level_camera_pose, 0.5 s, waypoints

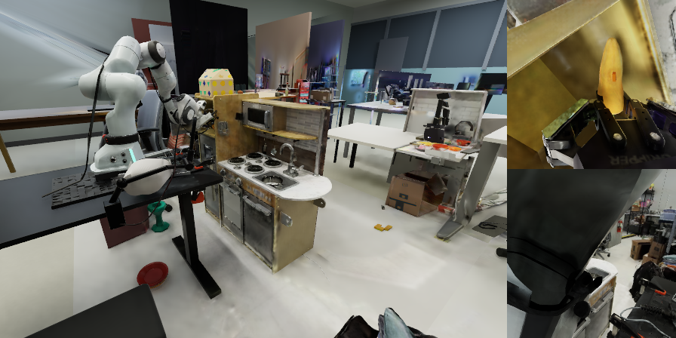R -285 354 1689, 48 65 60, -80 59 0, 32. Camera 590, 0 38 93, 100 0 0
R429589672548565560420559500032

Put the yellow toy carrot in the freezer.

R429592675548563561421561499000
